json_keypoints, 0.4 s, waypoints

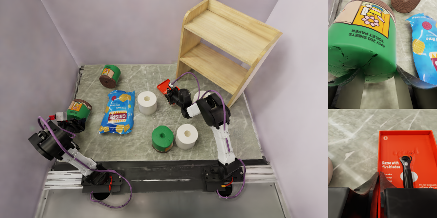R 502 -30 26, 76 60 -25, 62 -79 0, 2. L 309 463 71, 98 -12 -15, -8 -96 28, 46. Camera -164 27 976, 51 -4 -86, -3 -100 2
{"right": {"points": [411.0, -101.6, 56.3, 495.5, -21.2, 25.8, 509.3, -38.8, 25.8]}, "left": {"points": [191.5, 477.6, 89.3, 306.6, 431.4, 80.0, 311.6, 494.2, 61.6]}}

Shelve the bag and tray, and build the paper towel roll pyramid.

{"right": {"points": [402.7, -104.0, 99.1, 489.0, -24.6, 71.7, 501.3, -40.4, 71.8]}, "left": {"points": [191.7, 477.7, 89.2, 307.8, 442.9, 76.8, 311.0, 482.8, 65.2]}}
